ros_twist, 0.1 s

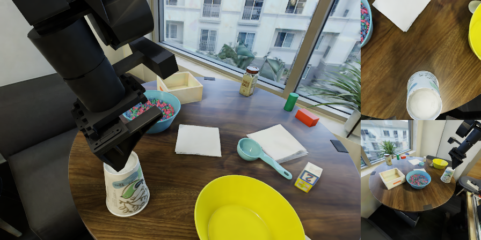R 426 -22 145, 33 -1 -94, -5 -100 -1, 73. Camera 368 -273 392, 51 61 -61, 79 -61 5

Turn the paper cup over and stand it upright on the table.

twist: {linear: {x: 0.000, y: 0.005, z: -0.001}, angular: {x: -0.03, y: 0.01, z: 0.03}}
gripper: {position: 0.073}
